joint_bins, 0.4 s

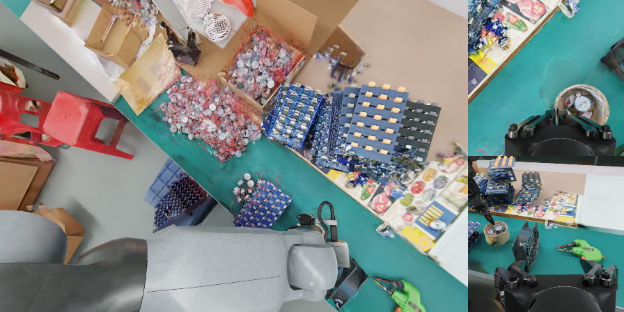R joints 42 -62 -107 139 41 -20 -17, 290 -322 212, 77 23 -59, 28 -96 -2, 89. L joints 143 87 -72 -75 -128 37 -12, 505 -43 80, 14 -15 -98, -74 -67 0, 6. Camera 559 113 719, -7 22 -97, 63 -75 -21

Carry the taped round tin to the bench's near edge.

128 128 128 128 128 128 128 255 126 128 125 102 113 116 103 0
